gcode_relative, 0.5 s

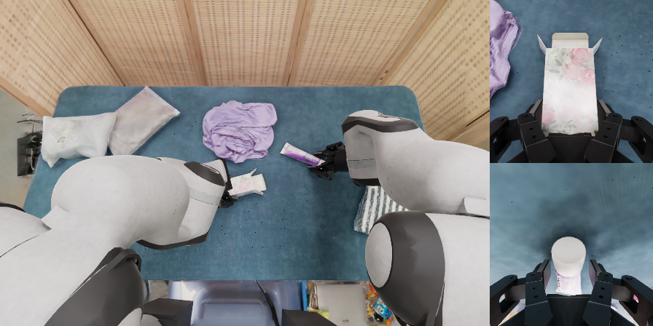R 574 -230 23, 23 54 -81, -92 39 1, 47. L 455 50 23, 17 -47 -86, -94 -34 0, 64. Camera 225 -13 873, 36 3 -93, 8 -100 0

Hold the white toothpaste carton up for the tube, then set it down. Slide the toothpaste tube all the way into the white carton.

T1 G91 G1 X0.1 Y0.0 Z9.4 A-0.3 B0.0 C0.1 S0.0
T2 G91 G1 X0.3 Y-0.3 Z9.1 A-0.2 B0.1 C-0.1 S13.2
